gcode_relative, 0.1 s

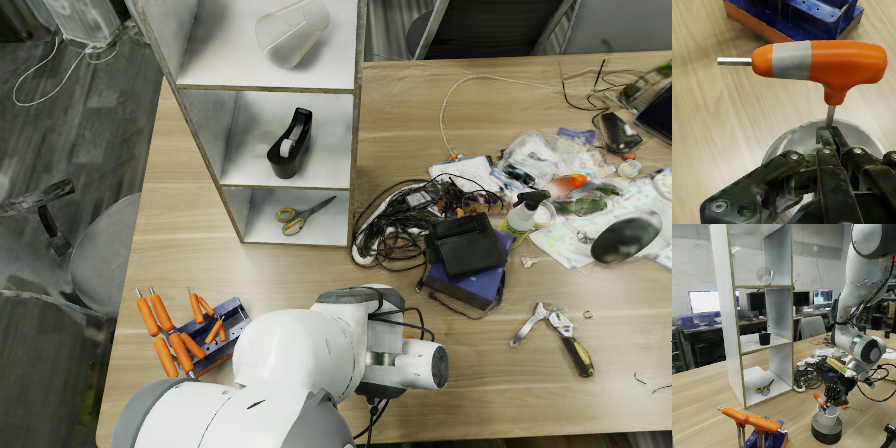R 428 -13 131, 20 66 -72, 95 -32 -4, 4. Camera 225 -68 1155, 46 1 -89, 1 -100 0

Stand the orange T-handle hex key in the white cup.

G91 G1 X-0.2 Y-0.5 Z-3.1 A0.0 B0.0 C0.0 S0.1
